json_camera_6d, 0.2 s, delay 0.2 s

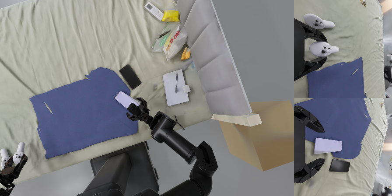R -96 46 1109, -53 -33 79, 58 -82 4, 94. L -793 364 1095, -13 -56 82, 98 -21 1, 59. Camera 1195, 0 -5 -100
{"right": {"position": [-0.096, 0.046, 1.109], "rotation": [-0.627, -0.475, -0.618, 0.575, -0.817, 0.045], "gripper": 0.094}, "left": {"position": [-0.793, 0.364, 1.095], "rotation": [-0.170, -0.802, -0.572, 0.977, -0.211, 0.006], "gripper": 0.059}}

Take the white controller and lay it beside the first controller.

{"right": {"position": [-0.096, 0.045, 1.109], "rotation": [-0.629, -0.472, -0.618, 0.573, -0.818, 0.042], "gripper": 0.094}, "left": {"position": [-0.795, 0.366, 1.128], "rotation": [-0.183, -0.801, -0.571, 0.973, -0.230, 0.009], "gripper": 0.019}}
